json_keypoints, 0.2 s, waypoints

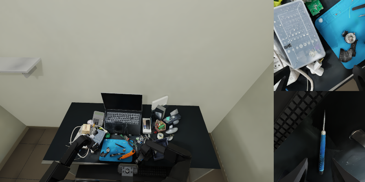R 313 -89 34, -2 -1 -100, 70 71 -2, 35. L 378 355 131, 27 -20 -94, -60 -80 0, 99. Camera -55 -61 1257, 69 5 -72, 5 -100 -2
{"right": {"points": [315.1, -88.2, 153.7, 293.5, -108.9, 34.3, 332.5, -69.5, 33.3]}, "left": {"points": [346.0, 379.1, 244.2, 342.2, 307.3, 131.1, 414.0, 402.5, 131.2]}}

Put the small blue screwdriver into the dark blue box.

{"right": {"points": [319.0, -86.4, 158.0, 300.5, -107.5, 38.1, 339.4, -68.2, 38.0]}, "left": {"points": [346.1, 378.2, 243.7, 341.8, 306.7, 130.5, 413.8, 401.7, 130.5]}}
